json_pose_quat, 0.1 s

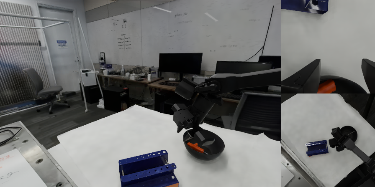R 491 89 136, 38 9 -92, 88 -35 32, 40. Camera 250 522 475, 71 -63 -32, -67 -74 -3
{"arm": {"position": [0.491, 0.089, 0.136], "rotation": [0.072, 0.801, 0.564, 0.184], "gripper": 0.040}}

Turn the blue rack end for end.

{"arm": {"position": [0.526, 0.161, 0.126], "rotation": [-0.031, 0.805, 0.539, 0.246]}}
